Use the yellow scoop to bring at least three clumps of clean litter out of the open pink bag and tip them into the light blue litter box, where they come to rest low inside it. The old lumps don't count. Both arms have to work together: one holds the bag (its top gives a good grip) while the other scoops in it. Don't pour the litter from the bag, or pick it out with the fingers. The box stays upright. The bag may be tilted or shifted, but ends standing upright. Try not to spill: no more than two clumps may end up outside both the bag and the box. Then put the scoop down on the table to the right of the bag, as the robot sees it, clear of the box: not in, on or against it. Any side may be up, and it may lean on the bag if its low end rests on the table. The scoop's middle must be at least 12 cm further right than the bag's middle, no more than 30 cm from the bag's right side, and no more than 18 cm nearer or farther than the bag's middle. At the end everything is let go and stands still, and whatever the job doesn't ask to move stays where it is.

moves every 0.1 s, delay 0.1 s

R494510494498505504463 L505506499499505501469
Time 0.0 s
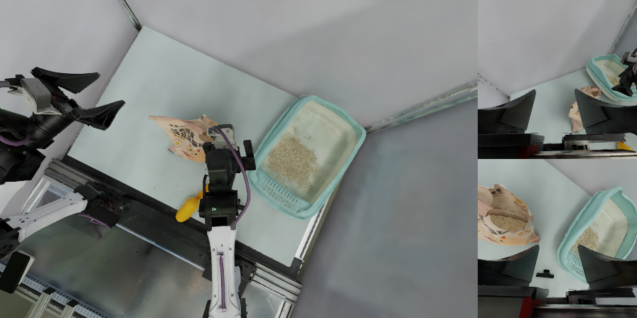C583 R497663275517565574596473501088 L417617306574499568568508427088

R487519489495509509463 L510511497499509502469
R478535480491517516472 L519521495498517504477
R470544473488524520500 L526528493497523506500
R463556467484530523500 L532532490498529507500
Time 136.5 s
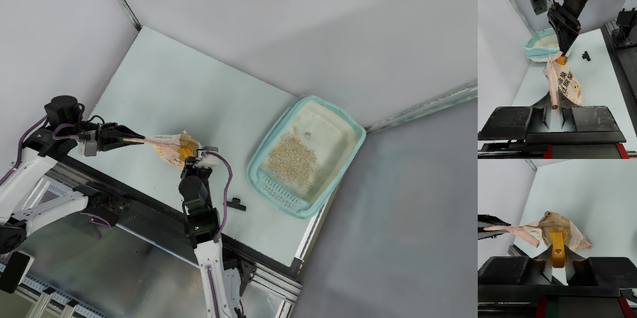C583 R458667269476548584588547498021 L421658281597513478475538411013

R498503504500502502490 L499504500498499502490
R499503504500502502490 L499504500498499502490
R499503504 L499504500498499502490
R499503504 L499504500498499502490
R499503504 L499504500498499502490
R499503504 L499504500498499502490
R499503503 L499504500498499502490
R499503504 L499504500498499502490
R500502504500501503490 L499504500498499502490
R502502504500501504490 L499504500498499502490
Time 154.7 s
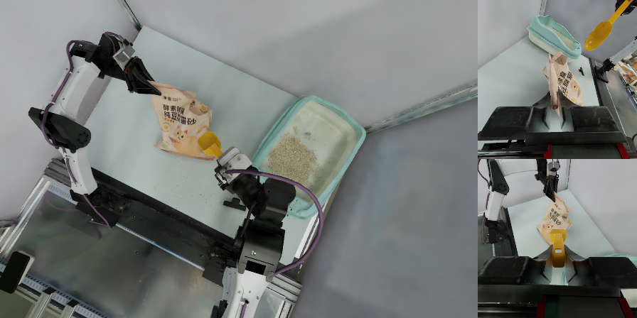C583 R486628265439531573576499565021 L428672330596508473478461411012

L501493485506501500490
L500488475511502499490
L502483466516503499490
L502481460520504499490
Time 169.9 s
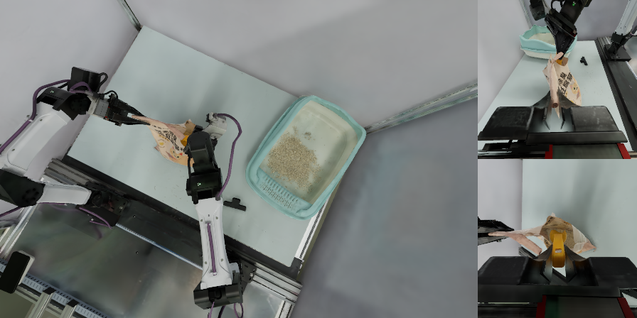C583 R459670286472565571582555483021 L423662298595511472471510405012

R502491501501498497490 L502499498503501501490
R505489501503497499490 L502499497503501501490
R509487501504496501490 L502499497503501501490
R511487500505496503490 L502499497503501501490
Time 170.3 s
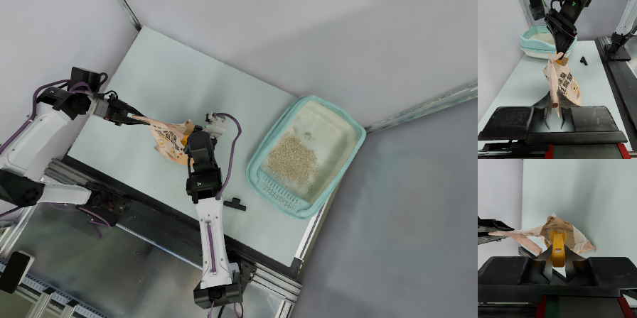C583 R458670286471564571582554484021 L423662298595511472471511405012

R511487499505496504490 L502499498503500501490
R509486499505497504490 L502499498503500501490
R507485499505498502490 L502499498503500501490
R505484499505498501490 L502499498503500501490
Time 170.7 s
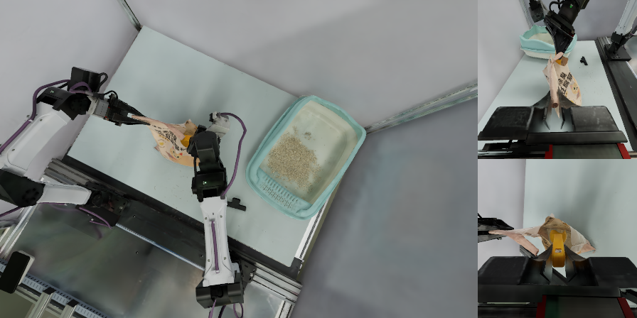C583 R460671286467563570581557487021 L423662298595511472471511405012

R504483499504499500490 L502499498503500501490
R504483499504499500490 L502499497503501501490
R504483499504500500490 L502499497503501501490
R504483499504500500490 L502499497503501501490
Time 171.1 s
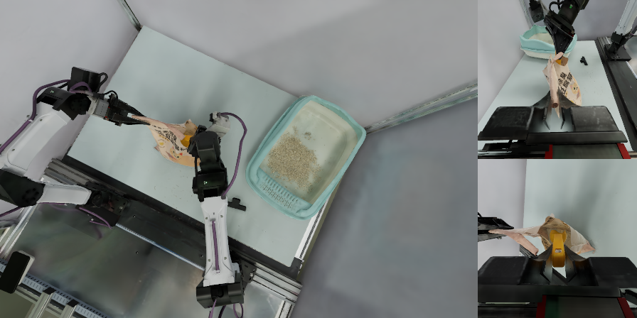C583 R460671286466563570581557488021 L423662298595511472471511405012

R504484499504500501490 L502499498503500501490
R503484499503500501490 L502499498503500501490
R502485499503500501490 L502499498503500501490
R499488500 L502499498503500501490
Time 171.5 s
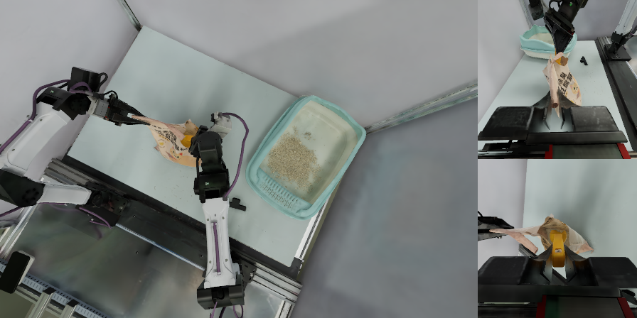C583 R462670286467562571582557489021 L423662298595511472471511405012

R496491500 L502499497503501501490
R496494501 L502499498503500501490
R496495501 L502499497503500501490
R496495501 L502499498503500501490
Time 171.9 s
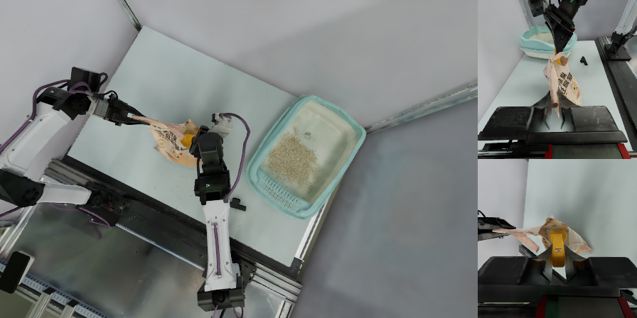C583 R463668286467561572582557489021 L423662298595511472471511405012

R496497501 L502499497503501501490
R497499500 L502499498503501501490
R498500500 L502499497503501501490
L502499498503501501490
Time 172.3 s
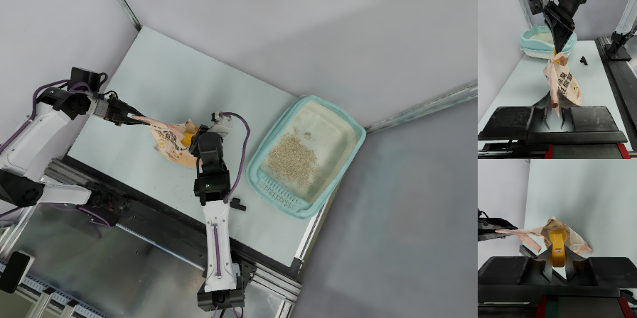C583 R463667286467561572582557490021 L423662298595511472471511405012

L502499498503500501490
L502499498503500501490
L502499498503501501490
L502499498503501501490
L502499498503500501490
L502499498
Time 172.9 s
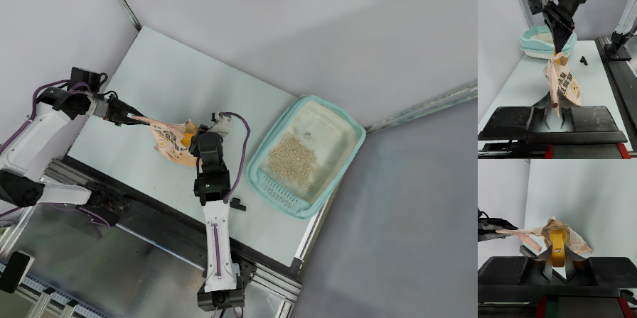C583 R463667286467560573581557489021 L423662298595511472471511405012

L502499498
L502499498
R504503499499499502490 L502499498
R509504498498497504490 L502499498
